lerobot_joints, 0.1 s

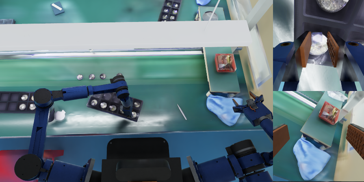R joints 85 -89 -152 76 116 -35, 324 -506 358, 80 3 -60, 30 -89 35, 75. L joints 1 76 -75 84 -68 24, 345 43 36, -1 -10 -99, 99 -14 0, 23. Camera -14 21 1295, 38 -1 -93, -2 -100 0
{"right_j1.pos": 85.0, "right_j2.pos": -88.6, "right_j3.pos": -152.1, "right_j4.pos": 75.8, "right_j5.pos": 116.4, "right_j6.pos": -34.8, "right_grip.pos": 100, "left_j1.pos": 0.6, "left_j2.pos": 76.3, "left_j3.pos": -75.0, "left_j4.pos": 83.6, "left_j5.pos": -67.5, "left_j6.pos": 23.9, "left_grip.pos": 31}

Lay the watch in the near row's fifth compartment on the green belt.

{"right_j1.pos": 85.0, "right_j2.pos": -88.6, "right_j3.pos": -152.1, "right_j4.pos": 75.8, "right_j5.pos": 116.4, "right_j6.pos": -34.8, "right_grip.pos": 100, "left_j1.pos": 0.7, "left_j2.pos": 76.3, "left_j3.pos": -74.9, "left_j4.pos": 83.6, "left_j5.pos": -67.5, "left_j6.pos": 23.9, "left_grip.pos": 5}
